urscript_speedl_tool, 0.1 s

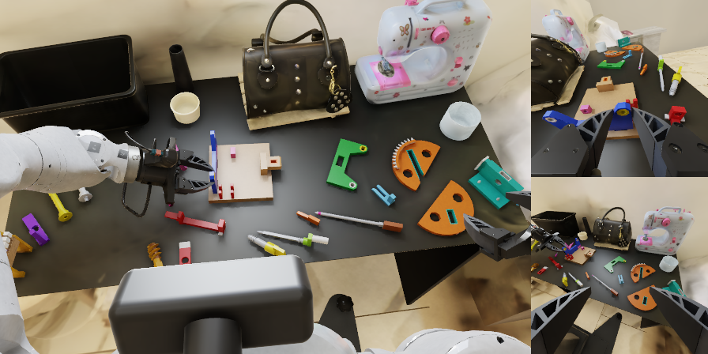R 362 580 281, -36 59 72, 90 2 44, 89. L -128 781 466, 86 50 13, 6 16 -98, 38. Camera 856, 0 86 51, 100 0 0

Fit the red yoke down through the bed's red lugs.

speedl(in_tool([0.000, 0.000, 0.000, 0.00, 0.00, 0.00]), a=5) # right
rq_move(1) # right
speedl(in_tool([-0.001, -0.006, -0.006, 0.00, 0.00, 0.00]), a=5) # left
rq_move(144) # left
